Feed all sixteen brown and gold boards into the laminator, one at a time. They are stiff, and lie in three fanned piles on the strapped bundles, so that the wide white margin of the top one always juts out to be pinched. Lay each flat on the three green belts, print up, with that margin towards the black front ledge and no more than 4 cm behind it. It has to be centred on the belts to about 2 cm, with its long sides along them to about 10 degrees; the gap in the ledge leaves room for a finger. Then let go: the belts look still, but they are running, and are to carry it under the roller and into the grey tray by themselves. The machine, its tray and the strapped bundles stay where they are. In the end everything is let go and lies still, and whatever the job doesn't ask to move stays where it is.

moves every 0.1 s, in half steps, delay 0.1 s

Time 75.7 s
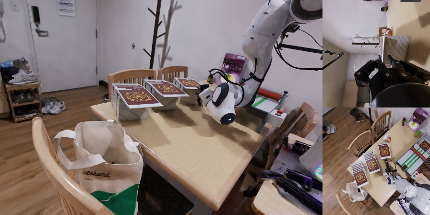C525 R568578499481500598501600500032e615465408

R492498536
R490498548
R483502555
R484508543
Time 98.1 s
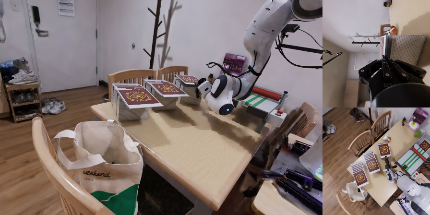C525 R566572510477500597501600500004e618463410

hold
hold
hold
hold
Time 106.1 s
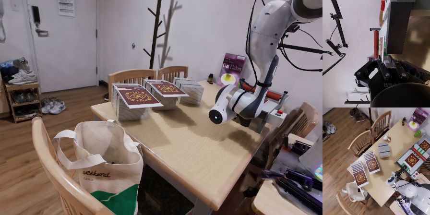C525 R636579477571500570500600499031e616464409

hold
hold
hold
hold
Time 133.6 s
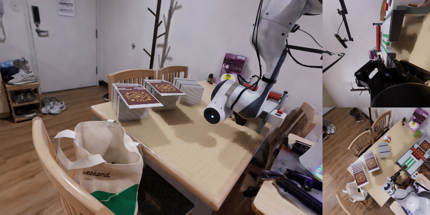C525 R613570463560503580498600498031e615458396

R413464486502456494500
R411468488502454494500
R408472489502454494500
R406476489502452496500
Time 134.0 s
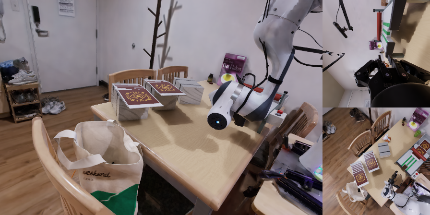C525 R599569459543502590499600498031e615457391

R406480489502452496500
R404484489502452496500
R404490489500452498500
R404494489500452498500
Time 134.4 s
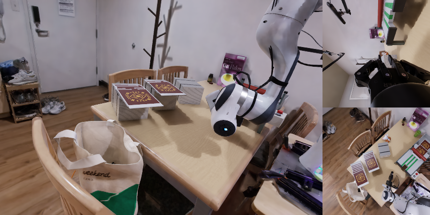C525 R587568457525501597500600499031e614457388

R404496489500452498500
R403496487500454498500
R403500487500454498500
R403502485502456498500
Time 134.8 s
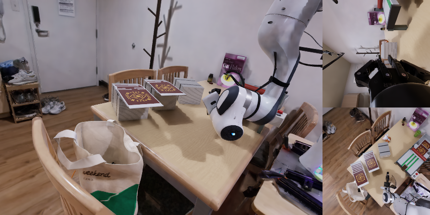C525 R570569455500501600499600499031e614457386

R403506487502456498500
R403510487502458496500
R400514491502460498500
R398516495502464498500
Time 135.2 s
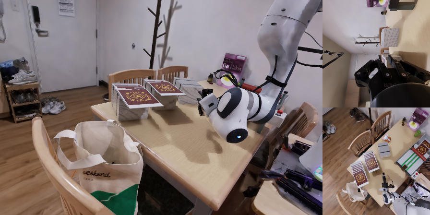C525 R558570452483501598500600499031e613457386

R398516499502466498500
R422514502502474498500
R432516505502480498500
R436516507502484498500
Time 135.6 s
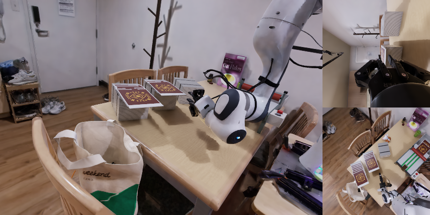C525 R545572451468501595500600499031e611460387

R438514507502484498500
R442514507504486496500
R449512510504490496500
R457512510504492496500
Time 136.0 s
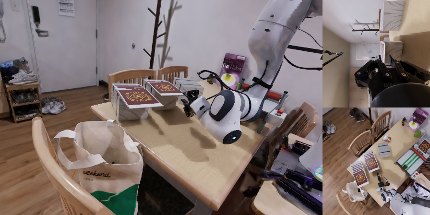C525 R539574451464501593499600499031e609462387

R461512510502494496500
R463510510502494496500
R465508512502494496500
R465508512504494496500
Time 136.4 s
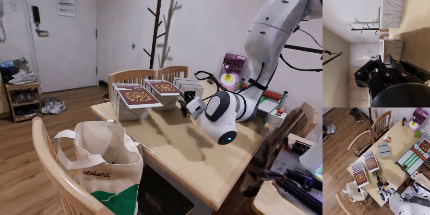C525 R535575452464501593499600499031e607464388

R469506511504494496500
R474506509504494496500
R480504507502494496500
R482502507502494496500
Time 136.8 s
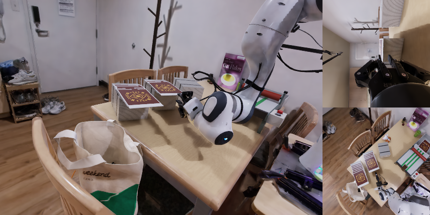C525 R533576452464501593499600499031e606466388

R484500507504494496500
R486498507504494496500
R488500505502494496500
R492500502
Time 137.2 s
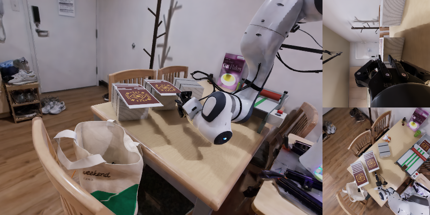C525 R532576453462500592500600500031e606466388

R496500500
hold
hold
hold
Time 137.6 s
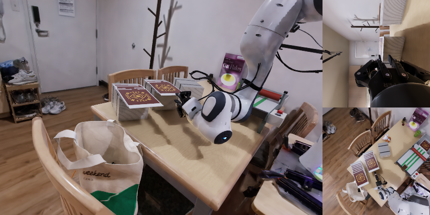C525 R531576453461500592501600500031e606466388

hold
hold
hold
hold
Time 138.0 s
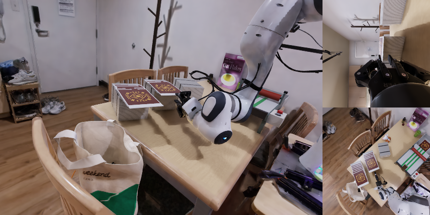C525 R531576453461500592501600500031e606466388

hold
hold
hold
hold
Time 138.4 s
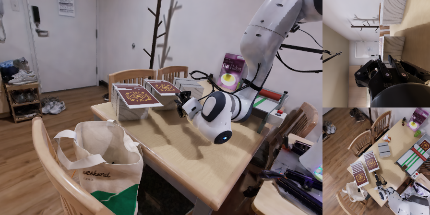C525 R531576453461500592501600500031e606466388

R493498518
R486498535
R480498545
R478500549
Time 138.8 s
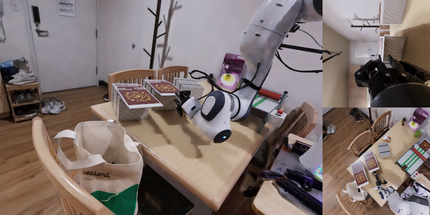C525 R530576456460500592501600500031e606466389

R484502535
R489506521
R494508510
R494510504
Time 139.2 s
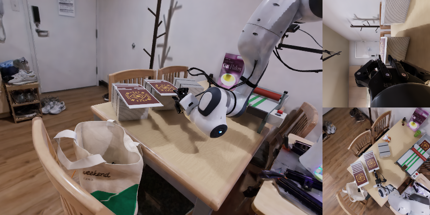C525 R529575460461500592501600500031e606466391

R494508502
R494508502
R496506502500500500469
R496506502500500500469
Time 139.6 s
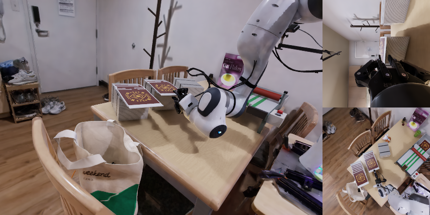C525 R528576460461500592501600500028e606467391

R498502502500500500472
R500500502500502500481
R500500500500502500491
hold
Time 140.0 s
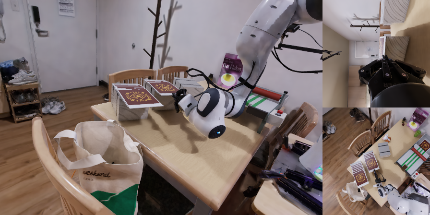C525 R528576461461500592501600500004e605468391

hold
hold
hold
R504498498
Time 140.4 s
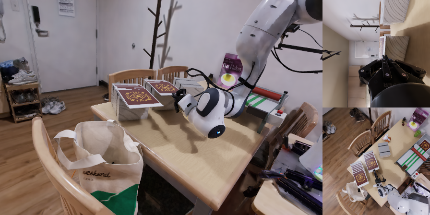C525 R528576461461500592501600500004e605468391

R504498498
R504498498
R504498498
R504498500
